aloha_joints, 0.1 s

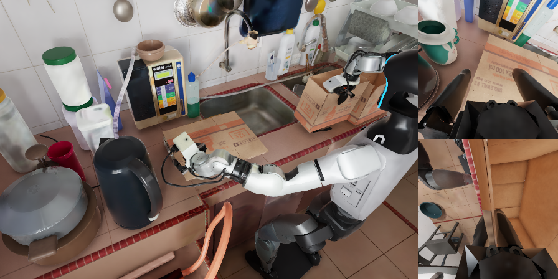R joints -116 -88 109 -20 36 53 67, 245 -234 163, 9 -1 -100, 94 -31 9, 5. L joints -43 51 19 45 -15 47 -43, 396 359 115, 83 -13 -54, 2 -96 26, 76. Camera -125 648 747, 58 -43 -69, -59 -81 0
[-0.742, 0.899, 0.331, 0.790, -0.254, 0.822, -0.744, 0.99, -2.020, -1.529, 1.897, -0.344, 0.633, 0.922, 1.168, 0.07]

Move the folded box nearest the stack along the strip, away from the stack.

[-0.742, 0.899, 0.331, 0.790, -0.254, 0.822, -0.744, 1.00, -1.949, -1.474, 1.912, -0.287, 0.631, 0.853, 1.132, 0.00]
